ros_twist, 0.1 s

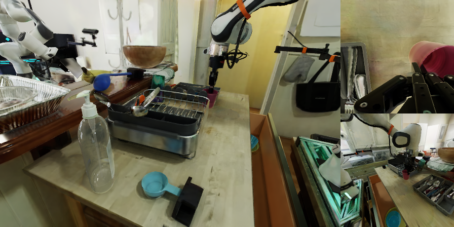R 524 -216 121, 1 14 -99, -5 99 14, 4. Camera 383 616 387, 36 -82 -45, -91 -42 3

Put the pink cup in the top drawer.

twist: {linear: {x: 0.000, y: 0.000, z: 0.000}, angular: {x: 0.00, y: 0.00, z: 0.00}}
gripper: {position: 0.000}
